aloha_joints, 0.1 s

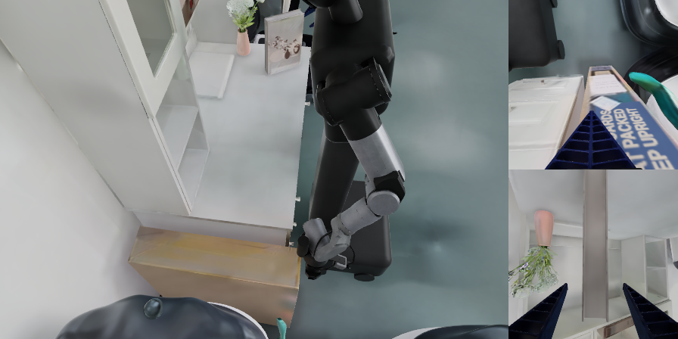R joints 31 -54 -42 -40 -138 103 -25, 116 -555 212, 78 46 -42, -50 87 0, 75. L joints 25 22 2 -73 34 45 -65, 3 392 -208, -6 0 -100, 4 100 -1, 0. Camera 105 837 1069, 12 -56 -82, -99 -15 -4
[0.439, 0.377, 0.033, -1.278, 0.597, 0.777, -1.132, 0.00, 0.533, -0.950, -0.727, -0.692, -2.410, 1.789, -0.432, 0.72]

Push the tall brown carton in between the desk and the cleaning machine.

[0.356, 0.386, 0.024, -1.284, 0.584, 0.766, -1.163, 0.00, 0.533, -0.950, -0.727, -0.692, -2.410, 1.789, -0.432, 0.73]
